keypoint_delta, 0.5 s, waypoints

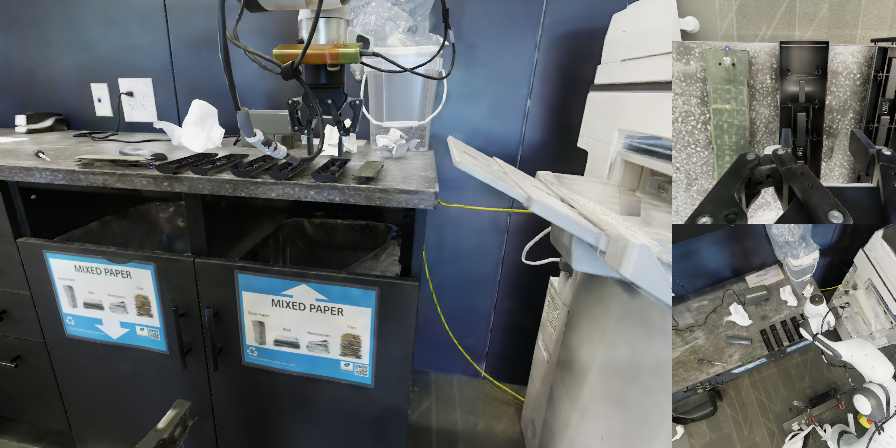R -19 106 721, 0 100 0, -98 1 21, 56. Camera 149, 0 33 94, 100 -1 0

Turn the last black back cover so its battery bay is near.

R515503496502501501493500501
